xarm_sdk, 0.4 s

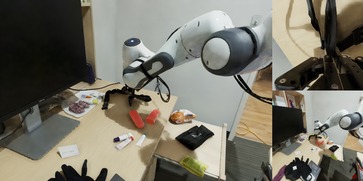R 780 -365 52, 21 -35 -91, 17 93 -32, 10. Camera 262 384 536, 49 -74 -46, -82 -57 5
arm.set_servo_cartesian([779.8, -364.9, 51.6, -160.9, 15.1, 174.5])
arm.set_gripper_position(95)

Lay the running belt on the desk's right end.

arm.set_servo_cartesian([782.4, -369.0, 34.4, -161.0, 15.2, 175.0])
arm.set_gripper_position(1)
